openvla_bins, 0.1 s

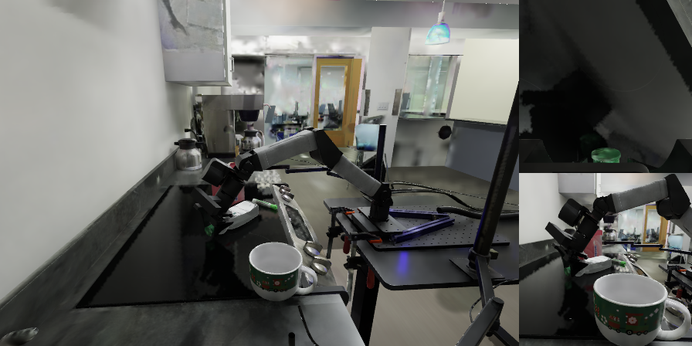R -154 180 828, -55 82 15, -73 -56 40, 46. Camera 441, 0 -96 -29

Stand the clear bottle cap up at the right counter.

128 128 128 128 128 128 158
